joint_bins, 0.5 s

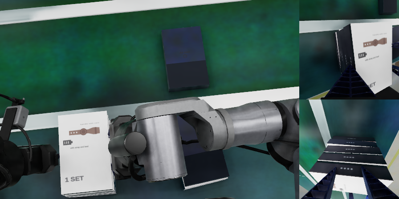R joints -73 -29 57 -117 -62 88 95, 289 83 165, 14 27 -95, -99 2 -14, 58. L joints -10 87 -11 -135 88 59 47, 291 205 167, 23 -41 -88, -11 -91 40, 0. Camera 139 16 1079, 27 -3 -96, -11 -99 0

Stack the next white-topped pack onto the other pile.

131 122 128 123 127 126 127 141 138 132 134 132 134 122 138 0
